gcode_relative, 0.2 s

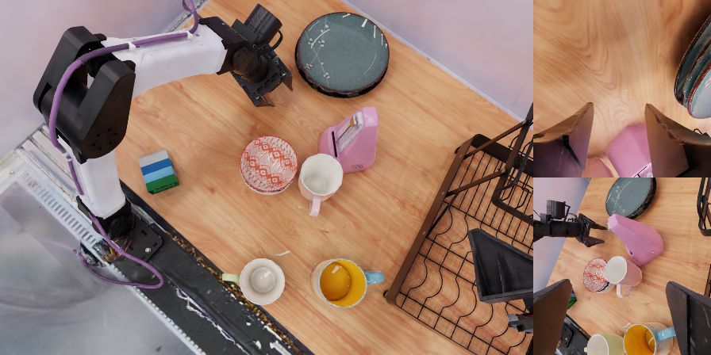R 323 -187 358, 73 62 -30, 38 -72 -58, 86. L 444 234 45, 40 -10 -91, 88 -25 41, 48. Camera 132 2 763, 19 17 -97, 65 -76 0

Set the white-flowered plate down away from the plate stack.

T2 G91 G1 X-15.4 Y-8.1 Z-5.0 A0.4 B-2.3 C3.0 S22.4
